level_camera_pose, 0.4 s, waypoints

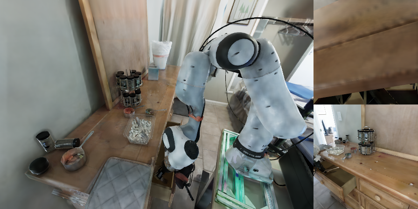R 58 717 401, -29 92 25, -57 4 -82, 55. Camera 817, 3 55 84, 100 -6 0
R515679350471592525443504418055

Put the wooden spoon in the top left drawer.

R514681350471593524443504418038
